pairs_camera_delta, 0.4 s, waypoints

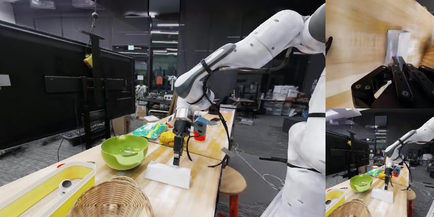R 52 203 509, -22 84 -50, -20 -54 -82, 9. Camera 335, 3 -98 -18

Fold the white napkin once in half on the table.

position x=+6 y=-28 z=+7 rotation rx=+3.7 ry=+0.4 rz=-0.9 grip=+36
